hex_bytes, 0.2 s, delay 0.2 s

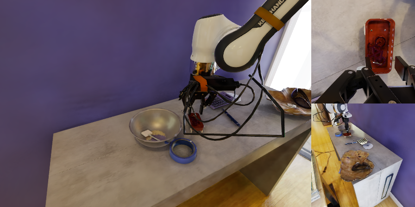R 153 368 524, -2 100 1, -100 -1 -2, 42. Camera 443, -1 53 85, 100 3 0

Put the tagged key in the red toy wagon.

7385467EA7CA7FF8B4832
